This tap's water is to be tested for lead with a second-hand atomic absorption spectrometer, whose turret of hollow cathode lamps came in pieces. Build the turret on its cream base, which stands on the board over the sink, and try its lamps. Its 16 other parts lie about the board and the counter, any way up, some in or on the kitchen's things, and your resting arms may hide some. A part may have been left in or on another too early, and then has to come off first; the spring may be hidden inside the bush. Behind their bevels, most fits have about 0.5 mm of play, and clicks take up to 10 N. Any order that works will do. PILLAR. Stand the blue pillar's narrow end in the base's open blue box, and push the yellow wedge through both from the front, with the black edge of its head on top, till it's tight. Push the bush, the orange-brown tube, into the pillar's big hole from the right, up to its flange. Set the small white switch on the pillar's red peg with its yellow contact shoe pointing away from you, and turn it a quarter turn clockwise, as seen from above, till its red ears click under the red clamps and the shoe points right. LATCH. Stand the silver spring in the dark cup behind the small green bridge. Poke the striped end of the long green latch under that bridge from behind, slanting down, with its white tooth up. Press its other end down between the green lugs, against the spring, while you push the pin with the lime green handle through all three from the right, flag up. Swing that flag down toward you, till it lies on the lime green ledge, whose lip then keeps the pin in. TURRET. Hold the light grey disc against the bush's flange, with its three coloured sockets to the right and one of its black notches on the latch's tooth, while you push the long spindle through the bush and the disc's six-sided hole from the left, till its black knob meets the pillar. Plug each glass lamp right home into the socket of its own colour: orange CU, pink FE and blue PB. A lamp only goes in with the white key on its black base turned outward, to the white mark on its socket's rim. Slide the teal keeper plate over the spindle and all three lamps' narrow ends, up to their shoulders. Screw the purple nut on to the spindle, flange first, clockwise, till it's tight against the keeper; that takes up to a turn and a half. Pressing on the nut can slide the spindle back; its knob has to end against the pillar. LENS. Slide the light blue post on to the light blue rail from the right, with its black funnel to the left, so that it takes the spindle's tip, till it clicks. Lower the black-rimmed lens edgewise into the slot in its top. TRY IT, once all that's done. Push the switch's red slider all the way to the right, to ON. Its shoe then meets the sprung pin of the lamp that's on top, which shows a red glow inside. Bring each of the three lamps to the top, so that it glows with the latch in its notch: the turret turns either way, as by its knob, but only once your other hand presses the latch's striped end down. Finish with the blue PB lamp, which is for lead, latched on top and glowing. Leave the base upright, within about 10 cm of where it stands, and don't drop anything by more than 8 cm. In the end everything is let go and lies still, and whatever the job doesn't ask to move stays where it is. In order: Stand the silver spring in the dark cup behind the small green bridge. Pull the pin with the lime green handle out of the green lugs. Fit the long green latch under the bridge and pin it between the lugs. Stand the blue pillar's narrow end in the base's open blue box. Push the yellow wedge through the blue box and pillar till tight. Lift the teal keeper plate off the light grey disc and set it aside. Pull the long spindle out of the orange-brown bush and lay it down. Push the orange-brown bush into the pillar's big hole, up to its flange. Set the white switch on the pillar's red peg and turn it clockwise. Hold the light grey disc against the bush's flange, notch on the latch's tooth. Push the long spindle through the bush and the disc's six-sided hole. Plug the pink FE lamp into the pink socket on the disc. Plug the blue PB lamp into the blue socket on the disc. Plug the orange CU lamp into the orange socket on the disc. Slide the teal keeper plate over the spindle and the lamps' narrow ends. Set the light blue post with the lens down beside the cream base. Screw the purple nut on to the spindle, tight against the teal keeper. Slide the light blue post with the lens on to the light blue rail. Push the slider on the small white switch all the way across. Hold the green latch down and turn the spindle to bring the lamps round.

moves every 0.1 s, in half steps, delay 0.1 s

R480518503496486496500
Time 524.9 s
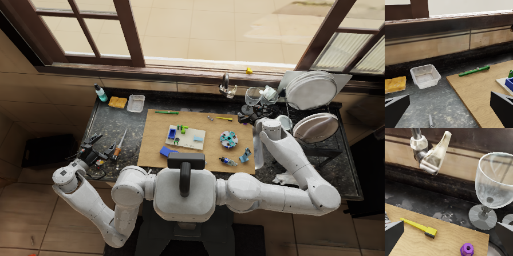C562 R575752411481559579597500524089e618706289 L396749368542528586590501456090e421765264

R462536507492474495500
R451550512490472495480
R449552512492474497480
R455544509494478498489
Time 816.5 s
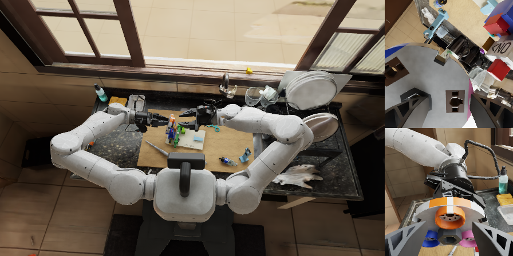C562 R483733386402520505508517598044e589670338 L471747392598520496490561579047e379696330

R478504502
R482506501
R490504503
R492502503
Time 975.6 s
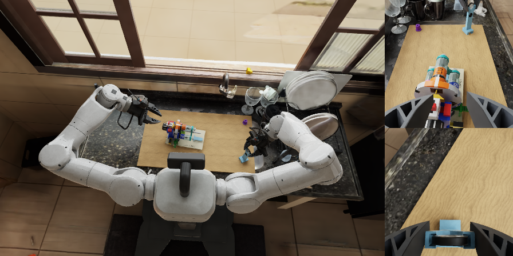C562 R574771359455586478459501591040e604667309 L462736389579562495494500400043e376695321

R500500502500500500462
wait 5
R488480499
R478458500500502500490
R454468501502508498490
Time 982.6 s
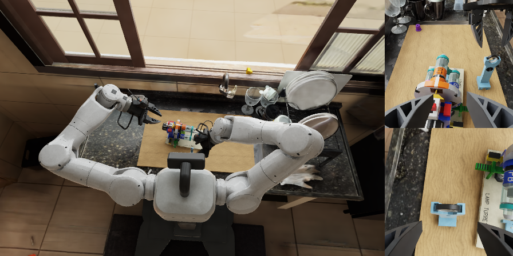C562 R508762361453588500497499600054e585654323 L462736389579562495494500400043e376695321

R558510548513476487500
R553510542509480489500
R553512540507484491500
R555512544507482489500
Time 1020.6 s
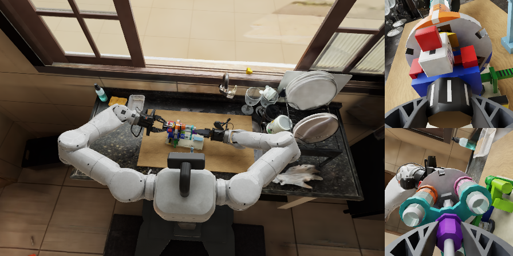C562 R503774390402499518503598520022e598712342 L466775398586551497482526405040e382702336

R500496500449500510490
R500496500490498503490
R500496500
R500496500
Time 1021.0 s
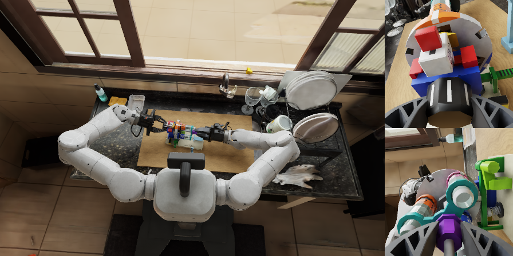C562 R503774390402499518497599489022e598712343 L466775398586551497482526405040e382702336

R500496500
R500496500
R500496500
R500496500
R500496500
R500496500
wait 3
R500496500
R500496500
R500494500472500506490
R500494500445500510490
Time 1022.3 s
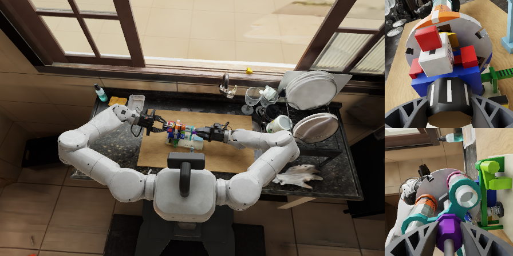C562 R503774390402499517497599485022e598712343 L466775397586551497482526405040e382702336

R498496500437500513490
R498496500437500513490
R498496500462500507490
R498496500492500503490
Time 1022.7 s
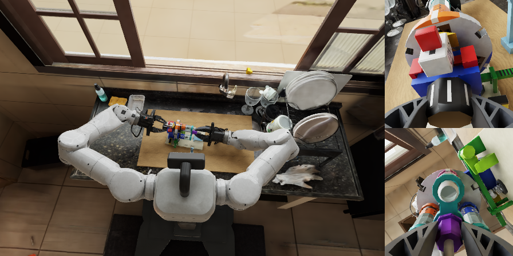C562 R503773390402499518489583446024e596711345 L466775397586551497481526405040e382702336

R498496500
R498496502
R498496500
R498496500
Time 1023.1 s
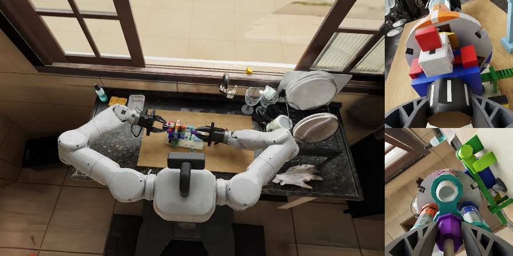C562 R503773390402499518489582444023e596710345 L466775397586551497481526405040e382702336

R498496500
R498496500
R498496500
R498496500
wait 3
R498498502500498500514
R498498502500498500508
R500498502500500500506
R504508500
R504508500
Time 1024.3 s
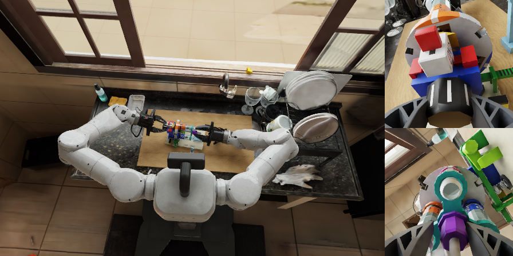C562 R502772390402497517488582444032e596710345 L466775397586551497481526405040e382702336

R504508500
R516506499516500495500 L502498500500500500515
R526506496529500492500 L502498500500500500515
R522502498522502496500 L500498500500500500513
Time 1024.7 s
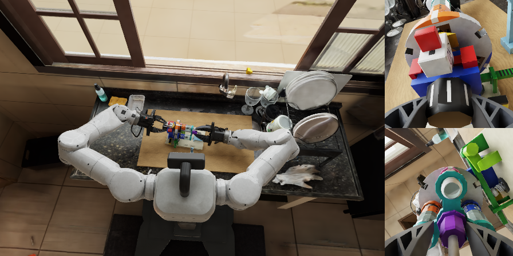C562 R504772390401499517490587451032e597710344 L466775397586551497481526405046e382702336

R518502497516502497500 L486492507
R518504495520500497500 L476486508
R520502495522500496500 L469482508
R514504497516500497500 L475486510
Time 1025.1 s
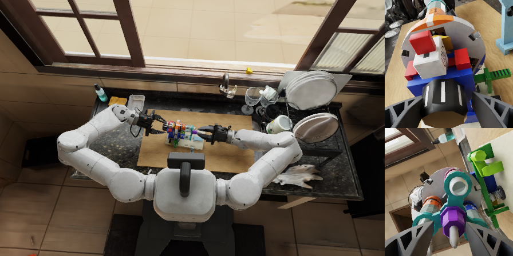C562 R508772390402498517492593465032e600711341 L464774396586551495480525405053e381702335

R514504495516500497500 L477484510
R518504495520500497500 L473482508
R522504494522502496500 L469480510
R516504495516502497500 L477484510
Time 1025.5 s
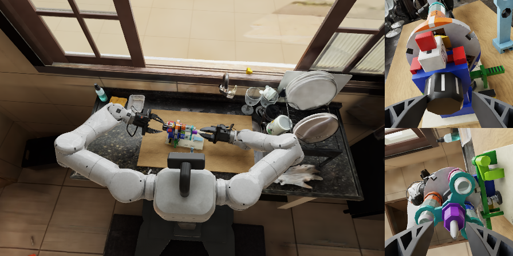C562 R511772389402498517495598479032e601711339 L460771396586551495480525405053e380701332

R510504495510500497500 L490478507504498502500
R508504493510500497500 L500472502
R510504495512500497500 L504468500506500504500
R510502495512500497500 L504468500506502504500
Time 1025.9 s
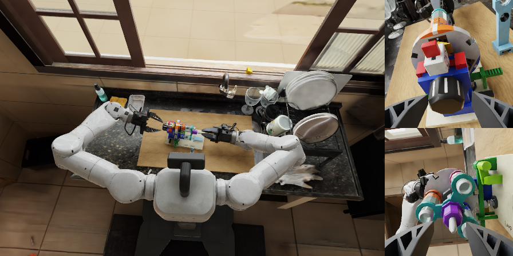C562 R514773389402499518496599488032e603711338 L459768396585552496480526406053e379700330

R510502497512500497500 L504466500506502504500
R512502497512500497500 L504468500506500504500
R508502497508500499500 L502476500
R504492494508502495500 L504476500508502505500
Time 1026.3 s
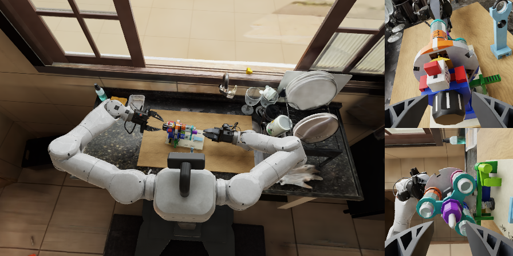C562 R516772388402499518498600497032e604711336 L460762395584554496477528407053e378699328

R499484490509502489500 L506474496511506509500
R499476488509502489500 L508468495513508509500
R499476488509504489500 L508470495513506509500
R499484488505502492500 L506474498511504507500
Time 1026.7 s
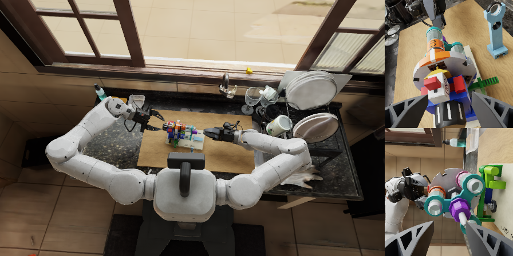C562 R516769387402504520504600503032e607708332 L462758393580560496471533410053e377698326

R499488488507502491500 L508474497511506507496
R499494490511502487500 L510476495513506509500
R499492490511504487500 L514474493513508511500
R499490490511504487500 L511472491513508511500
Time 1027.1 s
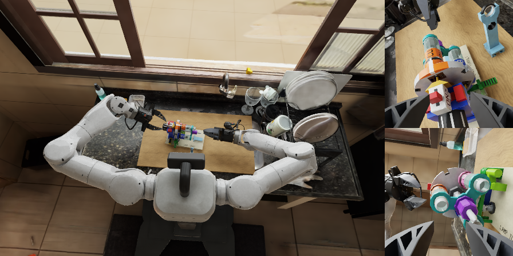C562 R516766386403510523512599510032e610705326 L464754391576565496464537414050e377696325

R499494490507502491500 L508478495511506507500
R499494490509502491500 L510480495511506507500
R499496488511502487500 L512482493511506509500
R499492488513502487500 L517476489511508511500
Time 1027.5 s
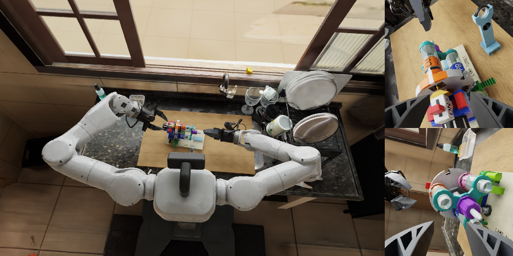C562 R516765385405515526520596517032e612703320 L467751388571570497457540419050e377695325

R499492488513502487500 L517476489511510511500
R499496490507502491500 L512482495509508507500
R499496490507500491507 L510486495509506507492
R499498488511500487507 L513486491511508509492
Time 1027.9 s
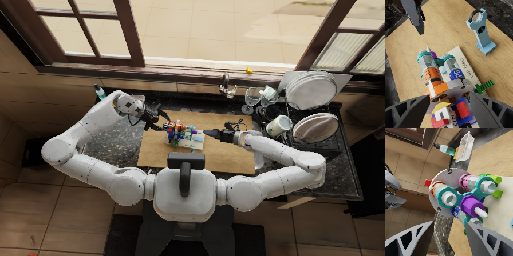C562 R516763383406521528528593525033e615703314 L470748386566575496449541424048e378692326

R497494488515500487505 L519482487513512511495
R497494488515500487500 L517482487511512513500
R499498492508502493500 L512486495507506508500
R499498490508500493500 L512488495508506505500
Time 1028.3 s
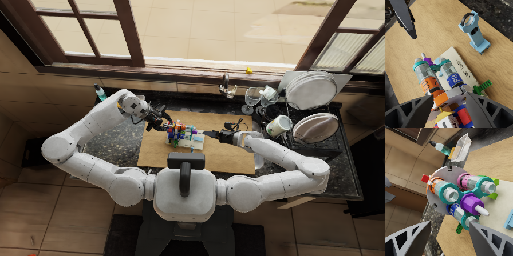C562 R516762381408526531536587533038e616704309 L473745383560580496440541431042e379689327

R499502486511498487500 L515488491511508509500
R497498486515498487500 L521486486511512511500
R497496486515498489500 L519486487511512511500
R499498486515498489508 L519488487511512513492
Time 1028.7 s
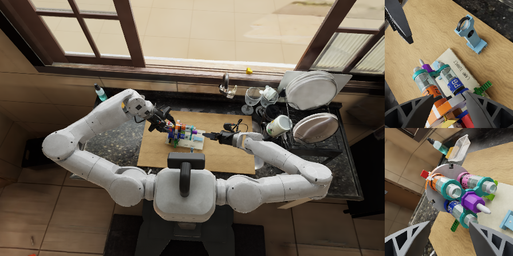C562 R515761379410530532542581541038e617705304 L477744380554584497433541438042e381686329

R499500484515498489508 L521488486509514513492
R497502484515496489505 L521490486509514511495
R497502484513496489500 L519492487509512511500
R499502484513494489505 L519494487509512511495
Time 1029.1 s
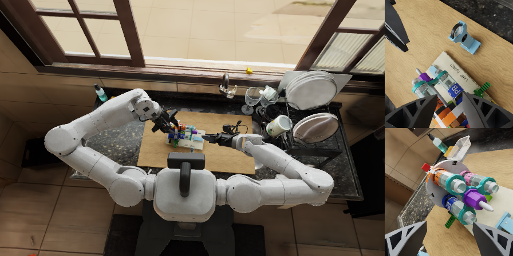C562 R515761377412534534548572551046e618708299 L481743376546589497424538447035e385681333

R499502484515494489500 L521494486509514511500
R497504486517494489500 L521496484509514513500
R497504486515494491500 L519496487509512511500
R497504486515492491500 L519496487509514511500
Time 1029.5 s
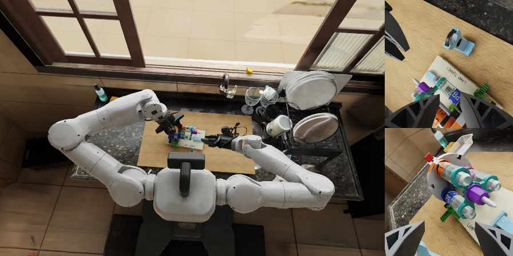C562 R515762374414537534550561561050e618710295 L485742372538592497416533457031e390676337

R499506484515490491500 L519498487507514514500
R497506484518490493500 L521500486507514514500
R497506486514492493500 L519500491507512510500
R497512482512490493508 L519502491507514510500
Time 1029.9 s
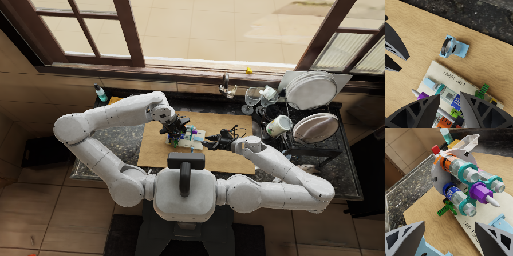C562 R515763372414539533550550571050e618711293 L488743369530595498410527467031e396671341

R497516482516486493508 L519504487507516514500
R499518482516486493505 L521504484507516514500
R499516486510490493500 L518502493505512510500
R499516486510490495500 L516504493505512510500
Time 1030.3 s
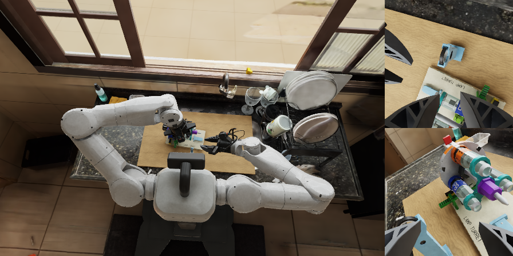C562 R515765369413539530545539580057e618711293 L492744365521598498404520478031e403667344

R499520482514486495500 L517508491505516512500
R499526480516484493500 L519512487505518514500
R499520486510488495500 L516508493503512510500e543476507
R499520486508488495500 L516510493503512510500e545476507
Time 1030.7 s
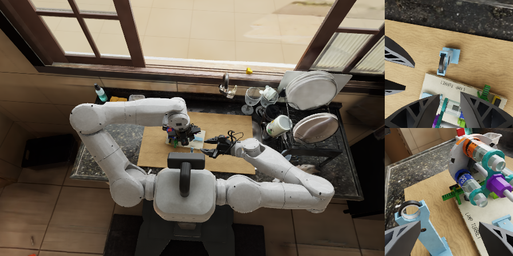C562 R514768366412540526539529588057e618710294 L495747362512599498401512489031e412664348

R499526486514484495500 L516512495505514514500
R499530482514480495500 L517516491503518516500
R501524486508488495500 L514510495503512510500
R501520490506490496500 L510514497502506504500
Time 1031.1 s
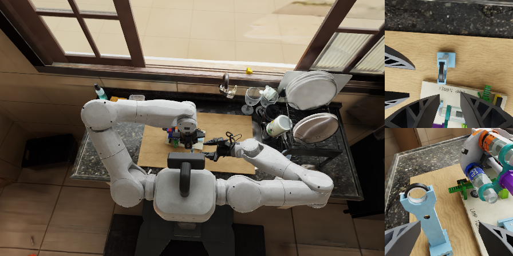C562 R514772364411540520529520594057e618708298 L498750360503600499400503500031e421660350

R499520490508488497500 L510520499
R499524488508488497500 L512526495500502502500
R499526488508488495500 L510528493e526496504
R499524488508488495500e494480534 L510526495500502502500e524496504
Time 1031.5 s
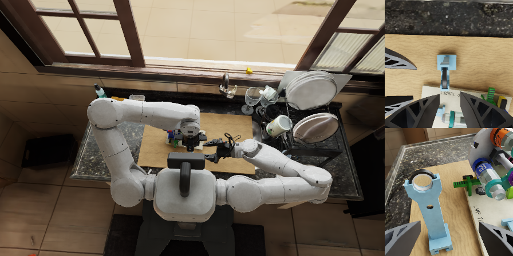C562 R514775362410540515522513597057e617707303 L499754359501600499400501503031e425660351

R499526488508486497500e493478543 L504514500
R501530490510484495500 L504504502
R501530490508484495500 L502500504
R501526492508486497500 L502498504
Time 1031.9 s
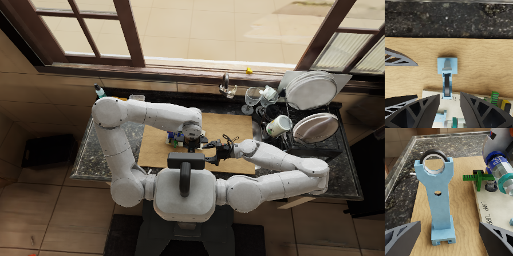C562 R514780360409541509512506599057e616703310 L500757358499600499400499504031e428660352

R501522492506490498500 L502498504
R498520494504494498500 L502498504
R496518496 L502498504
R496518496 L500498504
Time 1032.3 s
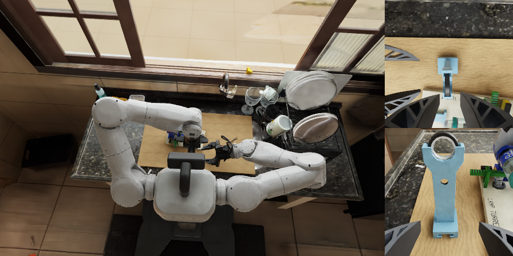C562 R514783360409542505506501600057e614702315 L500757358499600499400499504031e428660352

R496516496
R496514496
R496514496
R496512496
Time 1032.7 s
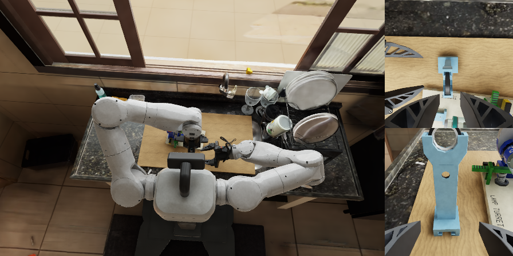C562 R513786359409542505506501600057e614703318 L500757359500600500400500504031e428660352

R496510496
R498510496500498500500
R498510496
R498510498
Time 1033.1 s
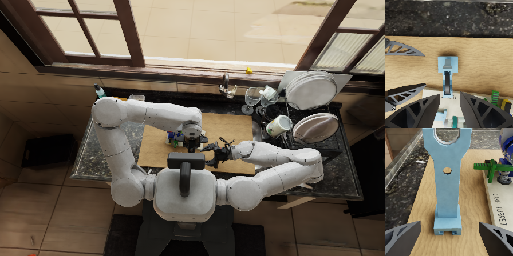C562 R512787359409542504505501600057e613703320 L500757359500600500400500504031e428660352

R498510498
R498510498
R498510496502498500500
R496510496
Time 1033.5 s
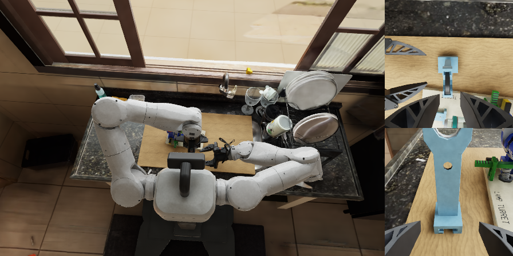C562 R512789359409542504505501600057e612703321 L500757359500600500400500504030e428660352

R496510496
R498508496
R498508498
R498508498
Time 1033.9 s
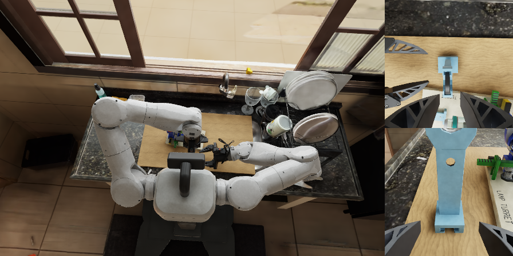C562 R511790358409542504504500600057e612704322 L500757359500600500400500504030e428660352

R498506498
R500502498
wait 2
R492506499 L502512500
R484512499 L502520500
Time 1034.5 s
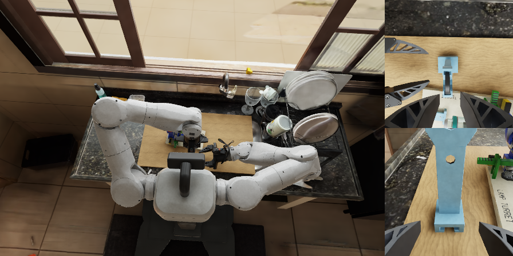C562 R511791359409542504504500600057e611704324 L500757359500600500400500504030e428660352

R480512497 L500526496
R482510497 L500524494
R484508499 L500522494
R486508499 L500518494
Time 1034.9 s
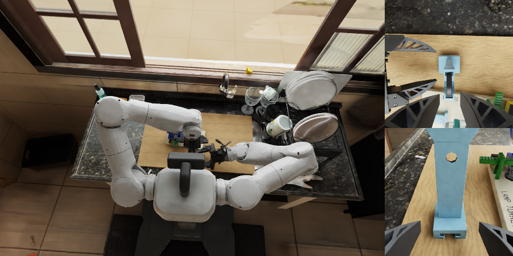C562 R507793358409542504504500600057e609705327 L501760359500600500400500503030e429661353

R486508499 L500514494
R488508499 L500512496
R488506499 L500512496
R490506501 L500510496
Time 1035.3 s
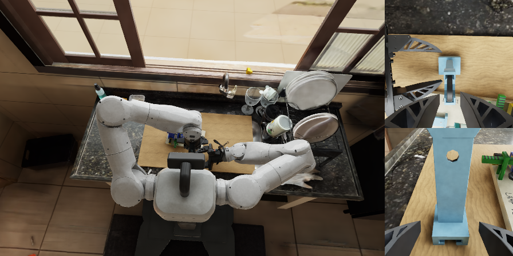C562 R505794358409542504504500600057e608706330 L501763359500600500400500504030e430662354

R490506501 L498510496
R492504501 L498508496
R492504499 L500508494
R494504498 L500508496
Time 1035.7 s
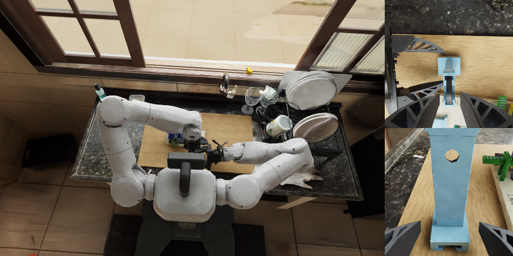C562 R503795359409542504504500600057e607706332 L501764359500600500400500503030e430662354

R494504498 L500508496
R494504500 L500508496
R492506501 L500508496
R492506499 L498508496
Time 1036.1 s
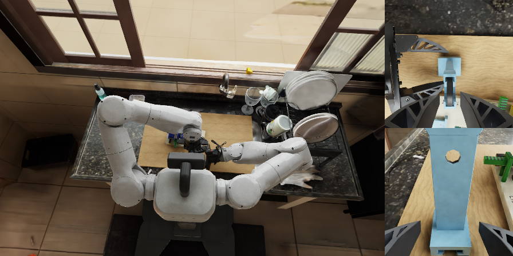C562 R502795359409542504504500600057e606707333 L501765359500600500400500504030e430663355

R494506498 L498508494
R494504498 L500508494
R494504500 L500508496
R492504501 L500508496
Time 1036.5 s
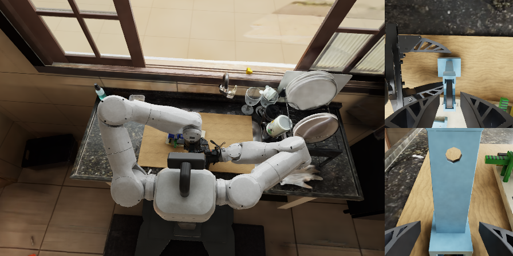C562 R500796359409542504504500600057e605707334 L501766359500600500400500504030e430663355

R494506498 L500508496
R496504498 L500506496
R498502498500498500460 L500504496500502502470
R500502500500498500460 L500504496500502502470
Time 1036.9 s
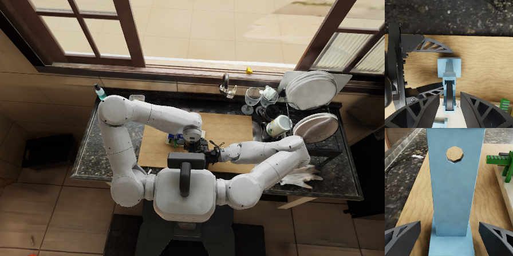C562 R499796359409542504504500600051e605708335 L501766359500600500400500504024e431663355

R500502500498500500460 L500502496498500500483
R500502498498500500466
R500502498500500500466
R500502498500500500466
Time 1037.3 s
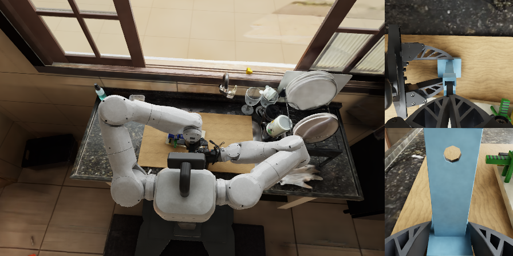C562 R499796359409542503504500600036e604708335 L501767359500600500400500504005e431663356

hold
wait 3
L500490498
L500480498
L500470502
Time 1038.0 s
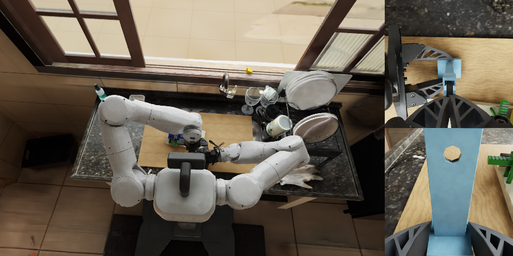C562 R499796358409541503503501600036e604708335 L501766358499600499400499504005e431663355

R502502504 L502466506
R502500504 L503468516
L506472524504502500496
L506472526
